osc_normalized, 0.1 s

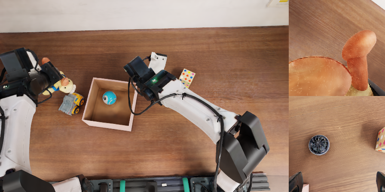R 400 -28 141, 62 -17 -77, -25 -97 1, 79. L 393 354 192, 62 13 -78, 48 -84 25, 56. Camera 67 27 788, 37 -1 -93, -4 -100 0

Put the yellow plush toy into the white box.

[0.026, -0.147, -0.061, -0.003, 0.012, -0.075, -0.71, -0.030, -0.167, -0.004, 0.019, -0.029, -0.140, -0.09]
